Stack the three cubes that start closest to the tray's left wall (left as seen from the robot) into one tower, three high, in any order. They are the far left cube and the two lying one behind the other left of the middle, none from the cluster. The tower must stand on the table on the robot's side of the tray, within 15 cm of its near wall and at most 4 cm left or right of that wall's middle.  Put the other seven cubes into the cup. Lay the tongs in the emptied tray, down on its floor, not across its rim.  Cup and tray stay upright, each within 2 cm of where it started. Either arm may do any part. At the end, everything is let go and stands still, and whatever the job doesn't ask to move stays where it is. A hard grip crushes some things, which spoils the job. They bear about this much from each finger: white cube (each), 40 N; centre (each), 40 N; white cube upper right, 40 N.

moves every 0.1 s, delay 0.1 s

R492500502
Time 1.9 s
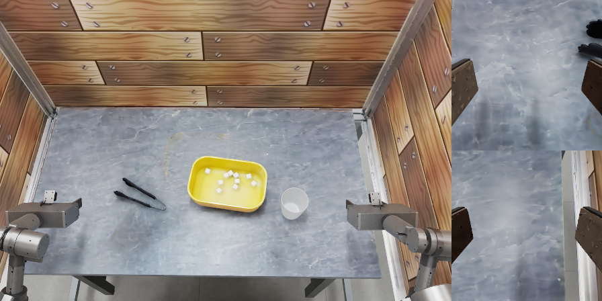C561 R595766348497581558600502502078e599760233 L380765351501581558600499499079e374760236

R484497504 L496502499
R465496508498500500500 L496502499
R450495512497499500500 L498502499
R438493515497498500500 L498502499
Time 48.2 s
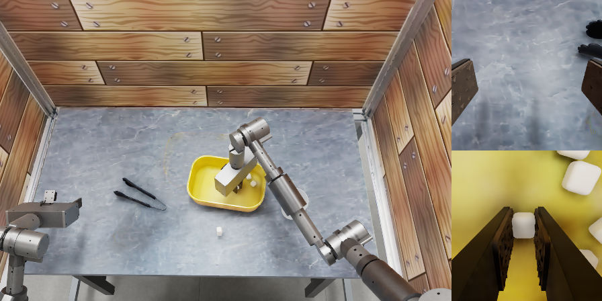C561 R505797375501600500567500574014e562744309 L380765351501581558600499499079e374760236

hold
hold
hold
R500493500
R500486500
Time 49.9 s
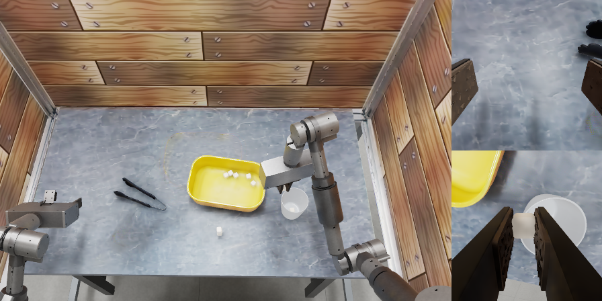C561 R544766358500600500598500521014e574752300 L380765351501581558600499499079e374760236

R520535491499511500500
R507539496499505500500
R502540498
R501539499
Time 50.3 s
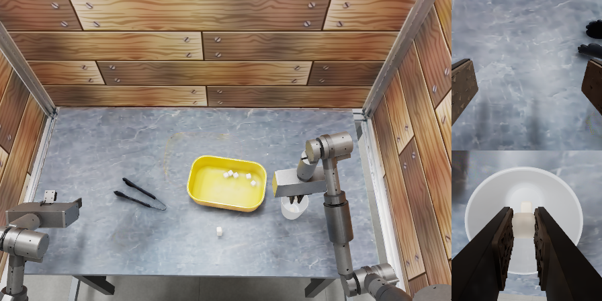C561 R549779356500600500599500511014e578757291 L380765351501581558600499499079e374760236

R500529499
R501521499
R500510499500500500514
R500503499500500500513
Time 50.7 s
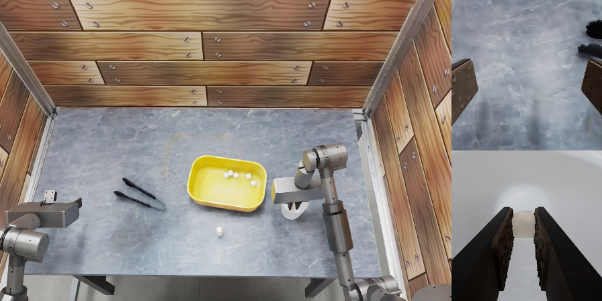C561 R549790356500600499599500510018e579760285 L380765351501581558600499499079e374760236

hold
hold
hold
hold
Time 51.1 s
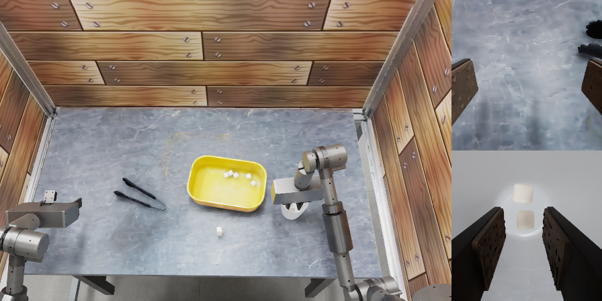C561 R549791356500600499599500510027e579760284 L380765351501581558600499499079e374760236

hold
hold
R500493501
R500486500
R500471500
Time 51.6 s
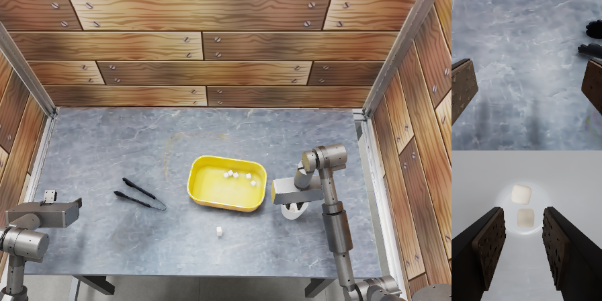C561 R549789356500600499599500510027e579759285 L380765351501581558600499499079e374760236

R500460500
R496455504501497500500
R493455506501493500500
R478466517500485500500
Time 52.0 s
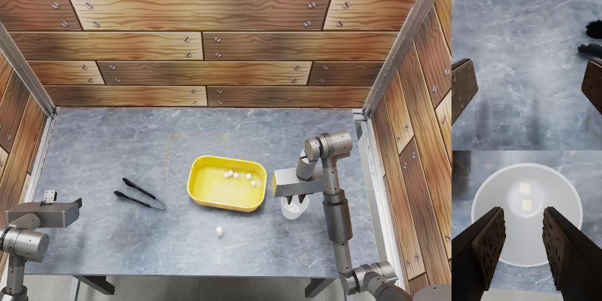C561 R548773356500600499599500513027e577755295 L380765351501581558600499499079e374760236

R465478527500478500500
R455493533500475500500
R449504537501474500500
R453519534500475500500
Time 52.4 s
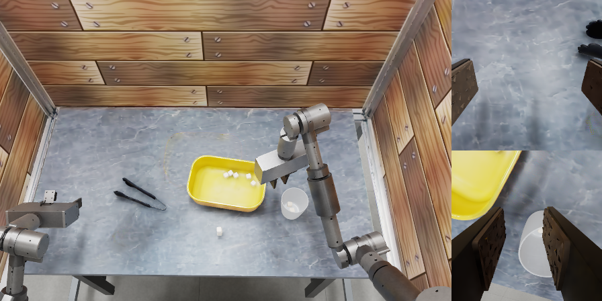C561 R533767368501600499590500544027e572747308 L380765351501581558600499499079e374760236

R458530530500476500500
R475539517500484500500
R488544507500491500500
R497535502500496500500
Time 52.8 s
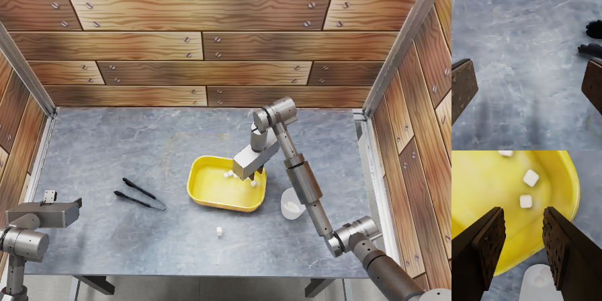C561 R519780378500600500573500568027e568742313 L380765351501581558600499499079e374760236

R500522500
R500510499
R500503500
hold
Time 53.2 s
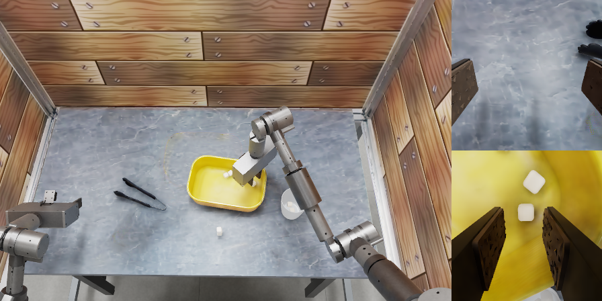C561 R519788379500600500572500569027e568744310 L380765351501581558600499499079e374760236

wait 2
R500506500499499500500
R500512500499498499500
R500515500
R500516500
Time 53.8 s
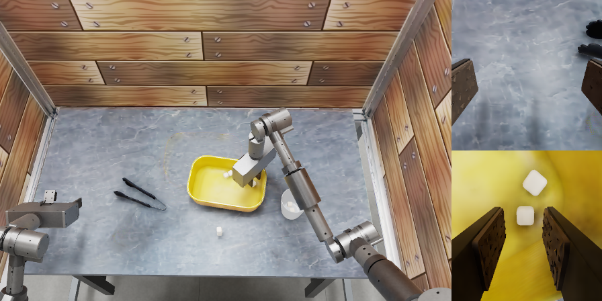C561 R519791379501600499571500571027e568745310 L380765351501581558600499499079e374760236

R500514500
R500512500
R500507500500499500495
R501502500500500500495
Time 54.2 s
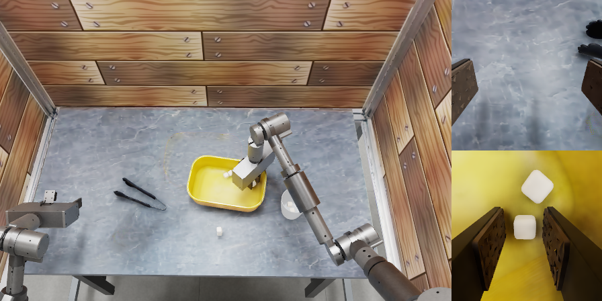C561 R519797379501600499571500571026e569746309 L380765351501581558600499499079e374760236

R500500500500500500492
R500500500500500500492
R500500500500500500492
R500500500500500500493
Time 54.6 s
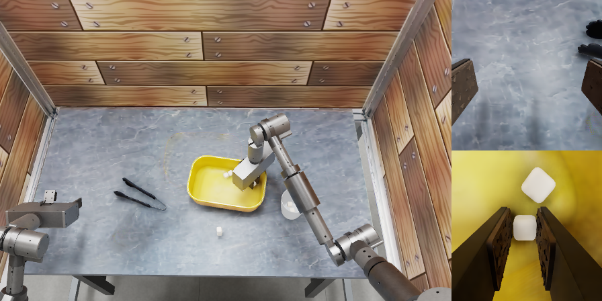C561 R519797379501600499570500571016e569746309 L380765351501581558600499499079e374760236

R500500500500500500495
hold
hold
R500492500500500500506
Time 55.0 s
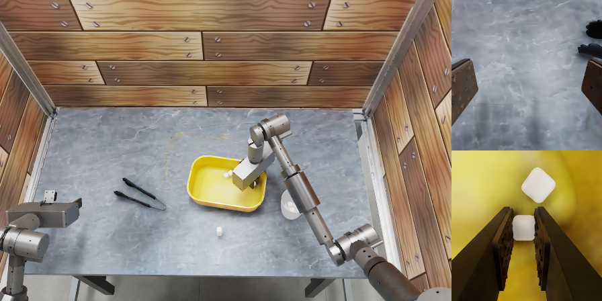C561 R519797379501600499570500571014e569746309 L380765351501581558600499499079e374760236

R500484500
R500469500
R499457501
R502451500500504500500
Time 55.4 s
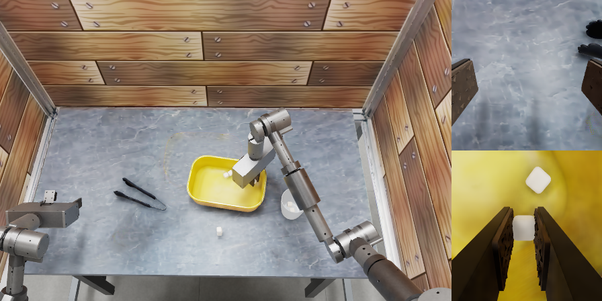C561 R519788378502600498570500572014e568744311 L380765351501581558600499499079e374760236

R505450497500507500500
R522456484500516500500
R538463473501524500500
R549479465501527501500
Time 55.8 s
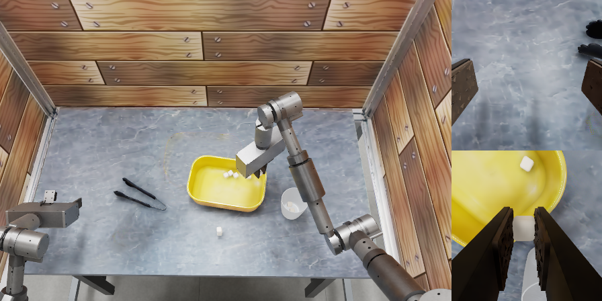C561 R525768374501600499582500558014e568742313 L380765351501581558600499499079e374760236

R553490461501528501500
R548509465500526500500
R540522471500524500500
R524535482499516500500
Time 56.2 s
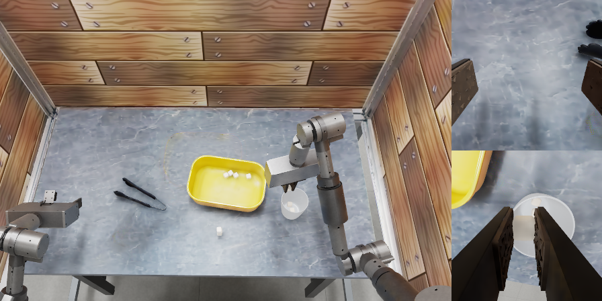C561 R544766359500600500598500522014e576751302 L380765351501581558600499499079e374760236

R510542492499508500500
R503543497
R501542498
R500533499
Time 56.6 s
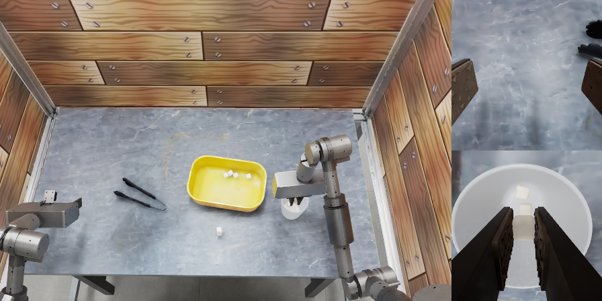C561 R549783356500600500599500510014e579758289 L380765351501581558600499499079e374760236

R500523499
R500511499500500500514
R500504499500500500513
hold
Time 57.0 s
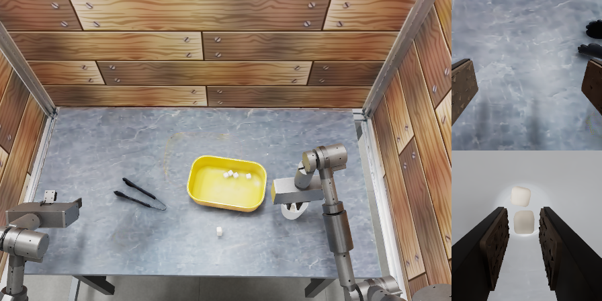C561 R549791356500600499600500510025e580760284 L380765351501581558600499499079e374760236

hold
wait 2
R500492500
R500484500
R500470501
